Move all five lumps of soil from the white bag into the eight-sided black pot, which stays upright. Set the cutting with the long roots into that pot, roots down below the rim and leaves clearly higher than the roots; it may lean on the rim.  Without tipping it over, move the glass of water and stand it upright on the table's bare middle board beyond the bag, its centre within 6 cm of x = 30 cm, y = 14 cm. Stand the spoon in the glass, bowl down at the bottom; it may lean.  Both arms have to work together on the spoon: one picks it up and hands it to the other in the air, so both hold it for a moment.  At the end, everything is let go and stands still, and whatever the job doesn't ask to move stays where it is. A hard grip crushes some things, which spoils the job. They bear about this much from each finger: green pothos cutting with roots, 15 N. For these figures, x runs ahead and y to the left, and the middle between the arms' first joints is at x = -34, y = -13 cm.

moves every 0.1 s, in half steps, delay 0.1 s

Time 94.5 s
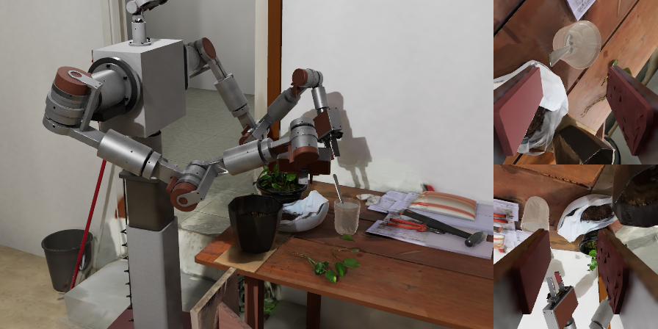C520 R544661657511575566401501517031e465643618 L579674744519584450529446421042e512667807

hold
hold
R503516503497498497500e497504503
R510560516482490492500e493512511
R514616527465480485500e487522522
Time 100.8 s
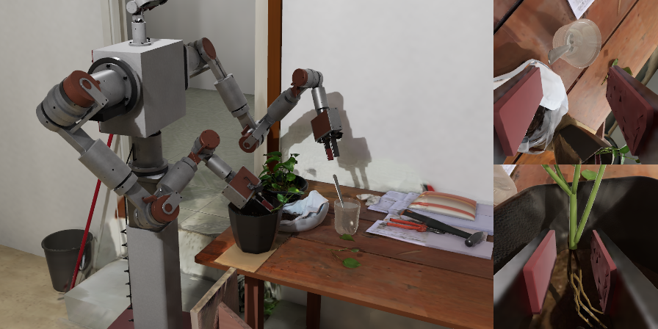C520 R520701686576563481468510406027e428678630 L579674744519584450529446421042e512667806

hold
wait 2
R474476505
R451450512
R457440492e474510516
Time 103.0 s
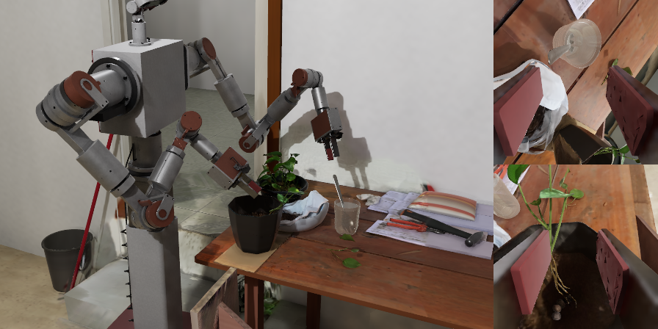C520 R509681678576563481468511406031e426679630 L579674744519584450529446421042e512667806

hold
hold
hold
hold
hold
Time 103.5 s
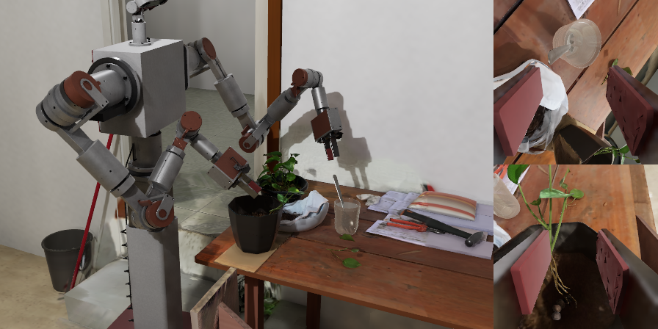C520 R509681678576563481468511406031e426679630 L579674744519584450529446421042e512667806

done
